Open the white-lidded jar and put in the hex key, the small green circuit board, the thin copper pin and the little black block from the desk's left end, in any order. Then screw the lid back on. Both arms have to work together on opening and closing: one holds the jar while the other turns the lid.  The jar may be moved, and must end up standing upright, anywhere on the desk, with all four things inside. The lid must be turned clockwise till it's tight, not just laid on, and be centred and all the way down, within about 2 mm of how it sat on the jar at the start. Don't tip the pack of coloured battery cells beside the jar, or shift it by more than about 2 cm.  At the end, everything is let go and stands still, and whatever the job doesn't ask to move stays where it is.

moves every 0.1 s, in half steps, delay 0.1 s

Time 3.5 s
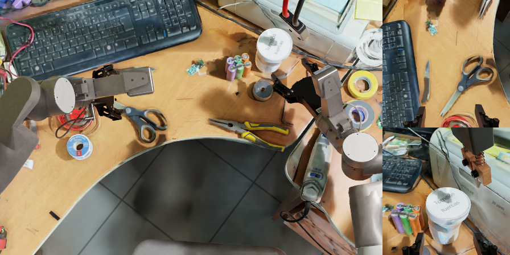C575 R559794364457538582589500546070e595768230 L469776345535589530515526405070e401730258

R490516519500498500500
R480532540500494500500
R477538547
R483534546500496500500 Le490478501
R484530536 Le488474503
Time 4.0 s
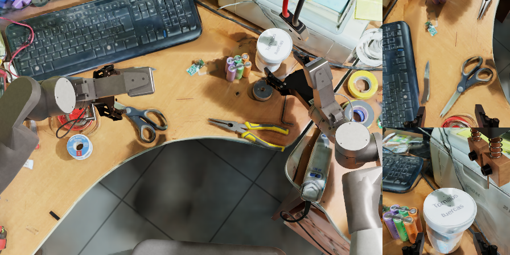C575 R555801371455538581587500549070e593767237 L470776345535589530515526405070e401729258

R487528529 L494500503
R486528525
R486528523
R493514515500502500460
R498504504500502500460 Le494484501
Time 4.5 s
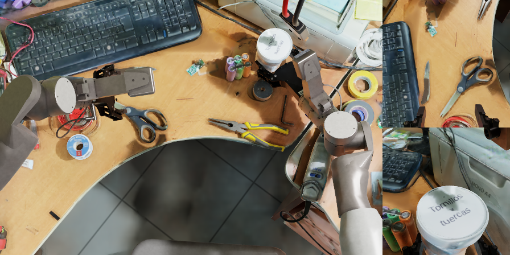C575 R551808378454538580587500550068e589765245 L470776345535589530515526405070e400727258

R502500502500500500460 Le494486501
R502500500500500500460 L496500500
R502498500500500500460
R512482483500512500490 L508502501498508504500
R524466463500522500490 L517504504497516508500
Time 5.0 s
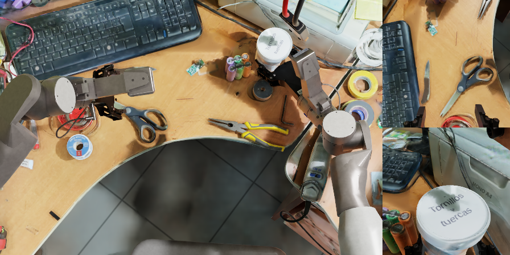C575 R552807378456538581588500548065e588765244 L469776345534589529514526404070e400725259

R512462444500524502490 L527506507495522511500
R502464438500526502490 L529508507495526513500
R471476437500518502490 L527506507497522512500e519470544
R452486441500510502490 L523504506497518510500e514464539
R446490443500508500490 L517502508497518512500
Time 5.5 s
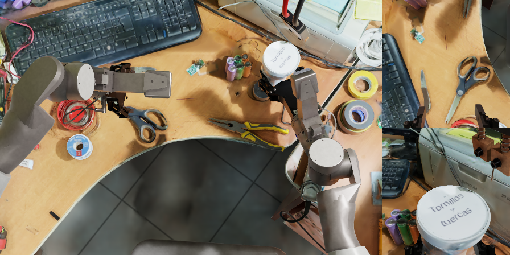C575 R552799365473538589596500529065e584770227 L475778346530593520493523403070e404723269

R442492448500508500490e483504455 L519504506497518510500
R439496452498506502490e488502465 L521504506497518510500
R435498452498504502490 L519504504497518510500e520466534
R432500463 L521504506497518508500e520460534
R427506469 L513504509499516512500
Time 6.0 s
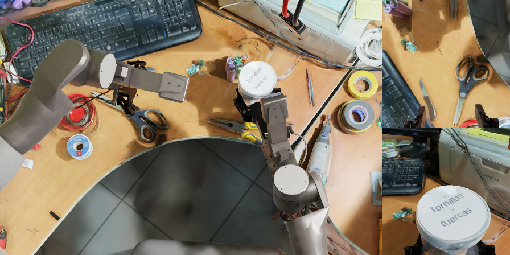C575 R538797353479538590597500523065e578771217 L480779347523596513475519405070e410718277

R429506473500502500490e490500499 L517504506497516510500
R427510475e495500507 L521504504497518510500
R424510480 L519504506497516510500e527462531
R426508481 L519504504497518510500e529456531
R426508481 L511502511499518512500
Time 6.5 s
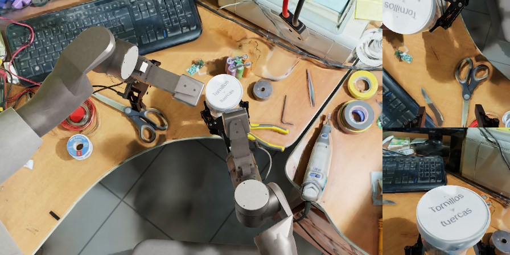C575 R520799347481538590598499521065e573771216 L485781348516598507460513409070e416712284

R432508483e492500521 L515504507497516510500
R440510484e503500528 L515504505497514508500
R455504492 L510504503497510506500e524464518
R469512495 L509502505497510508500e526460519
R479518496 L505502510501512510500
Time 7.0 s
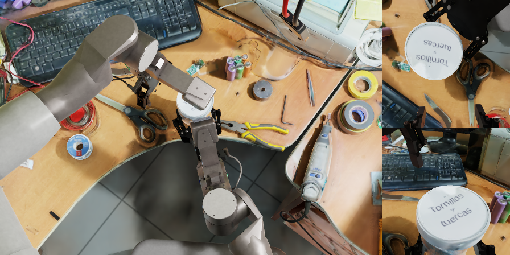C575 R506801344480538590598500522065e569771220 L488782349509600503447507415070e424706290

R485522495e517500524 L511502505499510508500
R486516497e523500528 L506502501499508506500e523470512
R490510501 L506500503498508504500e519464510
R494506501 L497498506500504504500
R498508500 L503500506500504504500
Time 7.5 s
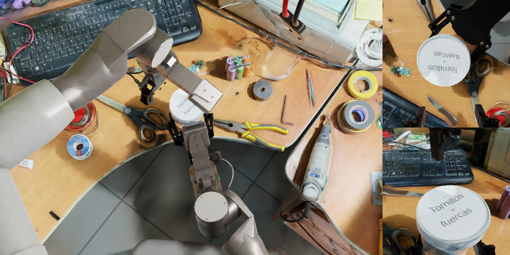C575 R503805343480538590598500522065e570771224 L490783350504600501440503420070e430700293

R498510500e518500520 L506502503498508504500
R498514500e523498524 L508502503499510506500e527464511
R500510502 L504502504499506506500e527458509
R500506502 L495498507503504506500
L494498505
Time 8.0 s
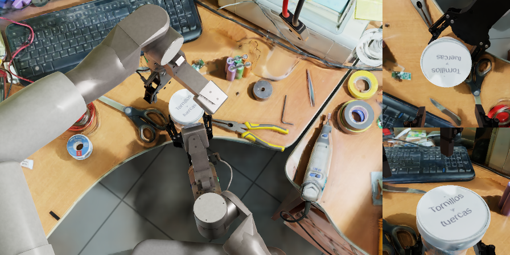C575 R502808343480538590598500522065e572771227 L492783351500600500436500424070e434696295

hold
hold
hold
hold
hold
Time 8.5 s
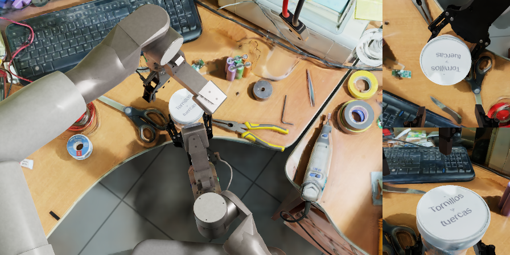C575 R502808343480538590598500522065e572771227 L492783351500600501435500424070e435695295

hold
L511524493
L525546485
L530554477
L530548477e527502507
L524530479e523490506
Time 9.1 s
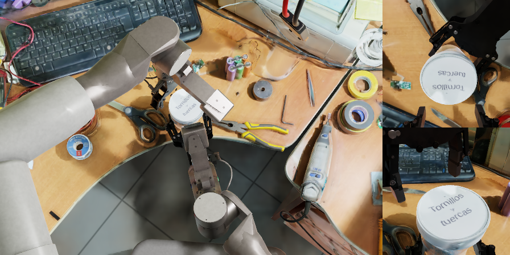C575 R502808343480538590598500522065e572771227 L496791348501600501436501424070e437698296

L515514484
L517504488
L518504484
L515502486498500500488e512488503
L513502487498502498488e510488503
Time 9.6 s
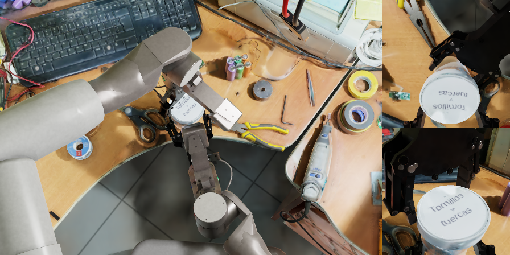C575 R502808343480538590598500522065e572771227 L499794346499600502436501423070e440697297

L513502489498504498489
L513502489498504498489
L513502489498502498489
L513502487498496498490
L511502487498488498490
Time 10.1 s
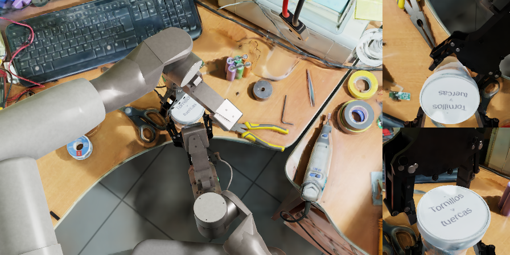C575 R502808343480538590598500521065e572771227 L499794346499600502437501422070e440695297

L511502487496484498490
L513502487496482498490
L513502487498478498490e508492501
L513502487498476498490e506490501
L511502487500474498490
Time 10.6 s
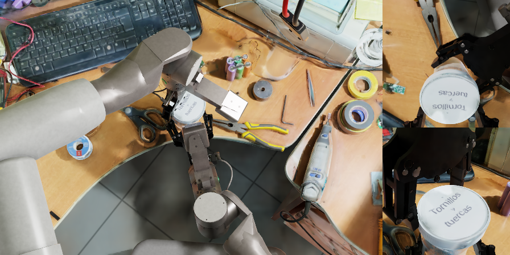C575 R503808343480538591598500521065e573771227 L499794345499600501454501411070e440695297

L513502489500472498490
L513502489498468498490
L513502489498466496490
L513502489500466496490
R496500496 L511502489500464498490
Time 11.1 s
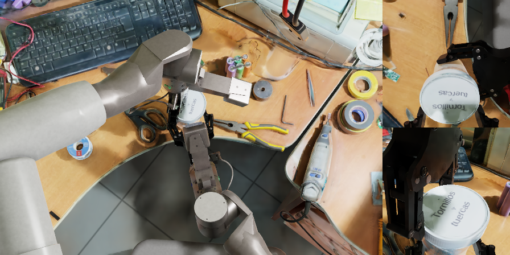C575 R503808343481538591598500521065e573771227 L499794344499600501483501401069e440696297

R496500496 L511502491500464498490
R496500496 L513502493500466498490
R496500496 L509502493500466498490
R494500497 L505502493500464498490
R494500497 L503502492500464498490
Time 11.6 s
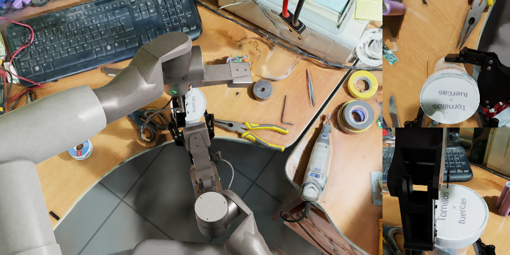C575 R503808343481538591598500521065e573771227 L499794342499600500518500402069e439700297

R494500497 L501502492500464498490
R494500497 L499502492502464500490
R494500497 L495502492502464502490
R494500497 L497502492500460502490e516464502
R494500497 L497502492500460502490e512480503
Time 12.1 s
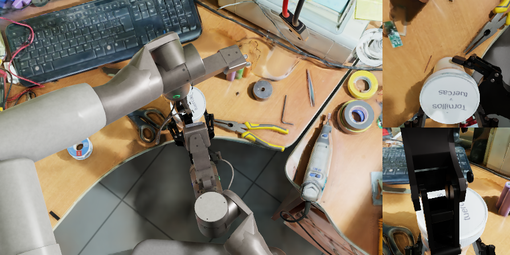C575 R503808343481538591598500521065e573771227 L499794340501600500550500413069e440696297

R496500496 L499502494500460504490
L502502496500464504490
L502502498500482502490
Le510484501
Le506488499
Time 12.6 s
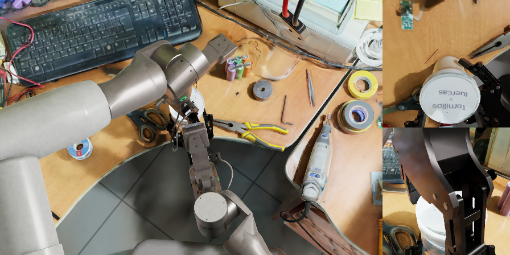C575 R503808343480538590598500521065e573771227 L499794339500600500572500430069e442692297

hold
hold
hold
L500498500502490500490
L502494498502482500490
L500476500500490500490
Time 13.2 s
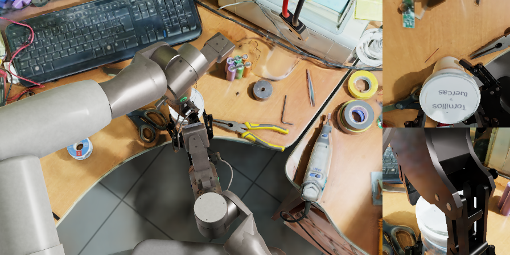C575 R503808343480538590598500522065e573771227 L499794338500600500575500434069e442690297

Re516498517 L502458504e512454495
Re518498520 L473462495502510500490e482456486
L445472490502518502490
R502500504 L454488485498510502490
R504500504 L460494484498510498490
